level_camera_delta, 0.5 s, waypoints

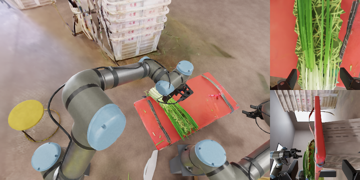R 842 986 478, -93 0 38, 1 100 0, 88. L 248 836 472, 0 100 0, -80 0 -60, 88. Camera 970, 2 84 54, 100 -3 0

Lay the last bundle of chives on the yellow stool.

R500500500500500500500 L503590497500500500500
